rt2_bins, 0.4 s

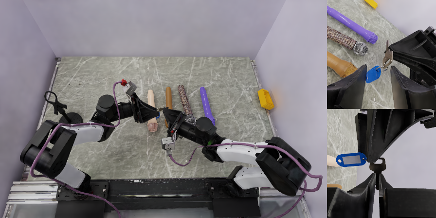R 262 -24 200, 49 87 -7, 8 3 100, 6. L 275 17 188, 32 -95 -2, -79 -27 55, 37. Camera -181 9 964, 51 -3 -86, -2 -100 3

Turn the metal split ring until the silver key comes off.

0 128 128 128 128 128 128 255 126 126 129 161 33 118 146
